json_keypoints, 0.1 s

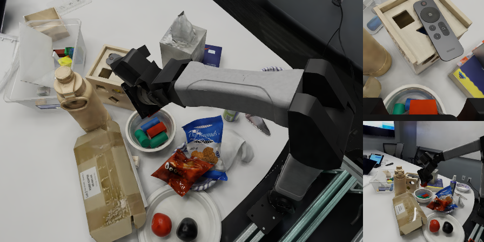R 412 124 128, 59 -4 -80, -4 -100 2, 38. Camera 102 268 701, 34 -29 -89, -64 -77 0
{"arm": {"points": [340.5, 129.1, 224.2, 413.0, 153.2, 127.2, 410.7, 95.2, 128.4]}}

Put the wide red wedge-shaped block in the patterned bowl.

{"arm": {"points": [310.8, 94.8, 243.2, 383.3, 109.1, 145.7, 378.9, 61.5, 147.1]}}
